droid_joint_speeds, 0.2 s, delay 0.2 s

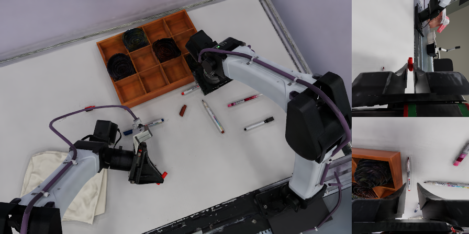R joints 16 121 91 -52 14 98, 420 -184 41, 19 -18 -97, -98 -15 -16, 32. L joints -25 112 58 -38 72 32, 185 46 67, -42 -86 -30, -56 -2 83, 13. Camera 152 4 755, 26 -9 -96, -34 -94 0

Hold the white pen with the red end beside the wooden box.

[0.00, 0.04, -0.02, 0.06, 0.00, 0.00, 0.61, 0.00, 0.00, 0.00, 0.00, -0.01, 0.00, 1.00]
